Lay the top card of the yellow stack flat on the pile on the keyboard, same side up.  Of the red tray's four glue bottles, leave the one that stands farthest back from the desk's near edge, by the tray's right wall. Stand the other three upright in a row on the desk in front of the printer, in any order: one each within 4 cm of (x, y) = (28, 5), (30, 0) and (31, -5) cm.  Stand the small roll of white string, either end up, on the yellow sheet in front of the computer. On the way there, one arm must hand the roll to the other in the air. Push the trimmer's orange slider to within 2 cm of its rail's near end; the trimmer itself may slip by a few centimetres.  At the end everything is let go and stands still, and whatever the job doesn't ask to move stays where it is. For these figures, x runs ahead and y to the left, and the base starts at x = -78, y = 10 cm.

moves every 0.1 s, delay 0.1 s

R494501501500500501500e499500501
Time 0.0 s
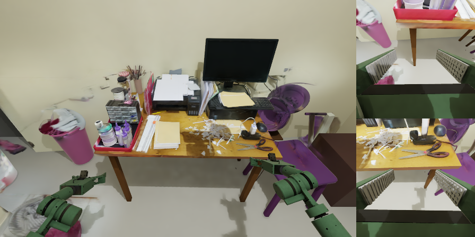C539 R608685391501566575600504495087e612640252 L394698379499566575600501501087e389643238 E500539

R478505503500500505500e495500503
R457508506500500510500e489500505
R438510508500499514500e484500508
R421511507499499517500e481499510
R408511504498499520500e477498512
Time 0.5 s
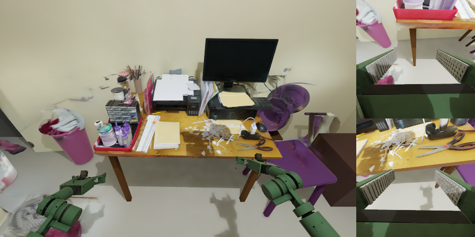C539 R581690395486565574597525495086e606640255 L394698379499566575600501500087e389643238 E500539

R398508501498499523500e474497512
R391504496496499524500e472495513
R389501491494499524500e470493514
R390496486493499524500e469492513
R394492481492499523500e470490512
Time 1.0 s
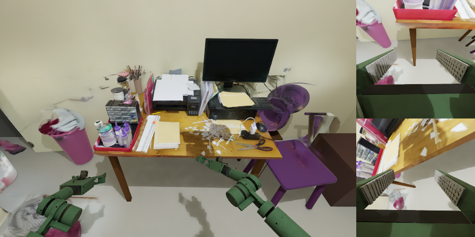C539 R521691392456558569574566492086e591637262 L394698379499566575600501501087e389643238 E500539

R401490477491499522500e470489510
R409488475491499520500e471489509
R420486475492499518500e474489507
R432486476492499515500e477489506
R444488478492499512500e479490505
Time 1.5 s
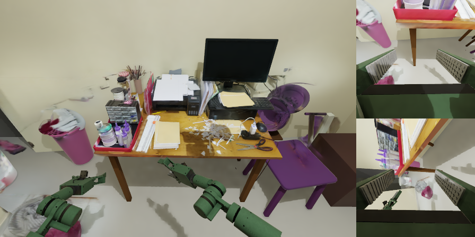C539 R474685379435548559545587479086e577631267 L394698379499566575600501501087e389643238 E500539

R455489481494499510500e483491503
R469491487496500508500e488494502
R483496493498500504500e494496501
R494499497e498498501
hold
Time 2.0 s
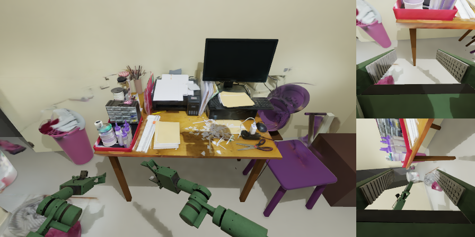C539 R459681373429543556534590473086e571628268 L394698379499566575600501501087e389643238 E500539

hold
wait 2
L502501500e499500501
L507502502498503501500e498500505
L514504504497508501500e496499511
L521504505496511502500e493498514
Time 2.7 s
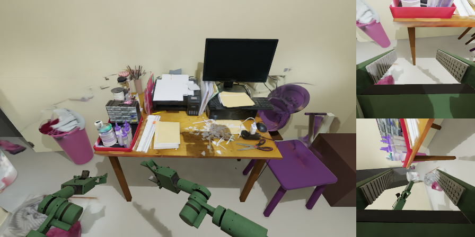C539 R459681373429543556534590473086e570628268 L397699380503568574600501494087e388643241 E500539

L526505504495513503500e491497519
L531505504495516503500e489496522
L534505501494520504500e488494526
L537503498493522504500e488493528
L538501495494524504500e487491530
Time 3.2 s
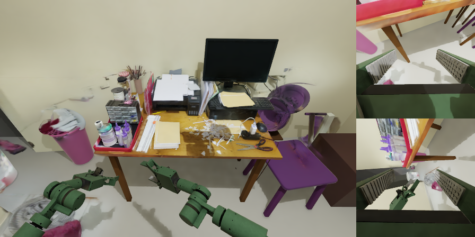C539 R459681373429543556534590473086e570628268 L415703379522577560592505460087e382640253 E500539

L537499491495526504500e486489530
L534497486495527504500e485487530
L532494483495528504500e486485530
L528492480496528503500e487484529
L524490478497527501500e487483526
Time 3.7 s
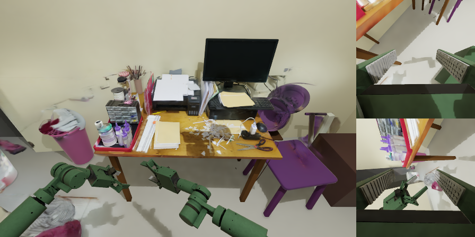C539 R459681373429543556534590473086e570628268 L435701370542584534557505418087e375633268 E500539

L519489477497526501500e488483524
L515487477498524501500e489483522
L510486479499521500500e490484518
L507488480498518499500e492486515
L505489484499515499500e494488513
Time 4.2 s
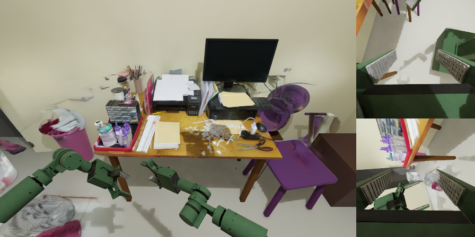C539 R459681373429543556534590473086e570628268 L442695357551585511519501402087e369626278 E500539

L503491490500511499500e495492509
L501495494500505499500e497495505
L501498498e499499501
hold
hold
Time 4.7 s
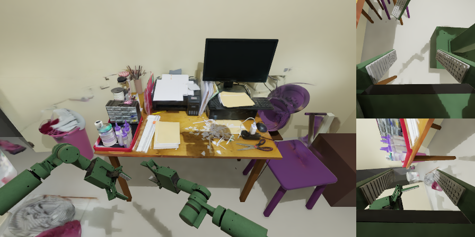C539 R459681373429543556534590473086e571628269 L443692353553585503506500400087e367622282 E500539

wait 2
B505500499
B510499499
B514498499
B518497499
B519497499
B519497499
B519497499
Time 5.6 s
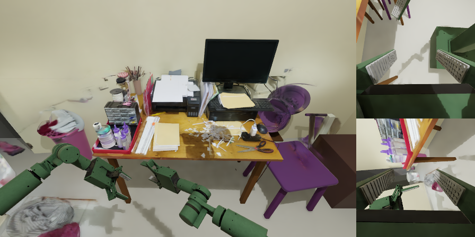C539 R459685371429543556534590473086e570632266 L443696351553585503506500400087e367627279 E500539

B519496498
B519496498
B519496498
B519496499
B519497499
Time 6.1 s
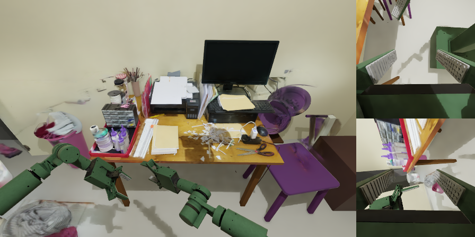C539 R460681373429543555534590473086e572628269 L444693353553585504506500400087e368623281 E500539

B519497499
B519497499
B519497498
B519496498
B519496499
